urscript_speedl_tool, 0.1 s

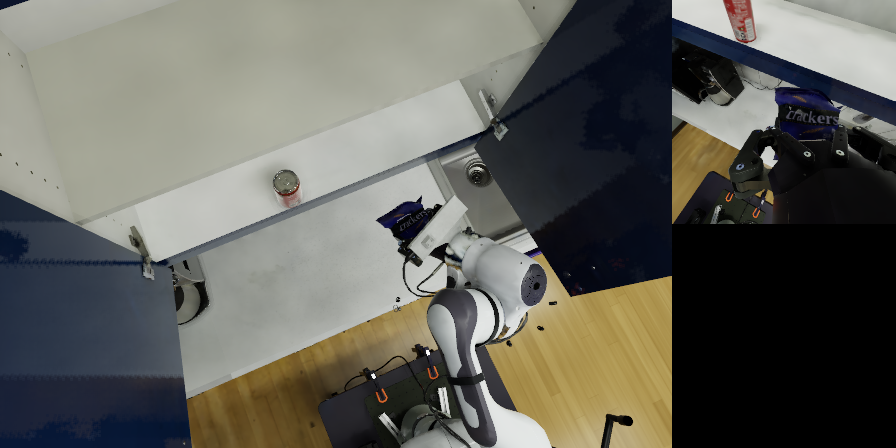R 167 1032 269, -49 72 50, 65 -8 75, 74. Camera 1683, 0 97 25, 100 0 0

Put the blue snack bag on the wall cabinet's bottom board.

speedl(in_tool([0.129, 0.004, 0.004, -0.03, 0.07, 0.13]), a=5)
rq_move(41)
